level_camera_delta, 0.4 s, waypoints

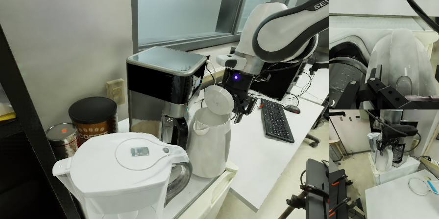R 237 339 494, -11 99 -11, 70 0 -72, 78. Camera 650, 4 55 83, 100 -7 0

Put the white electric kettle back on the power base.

R499501498501500500460
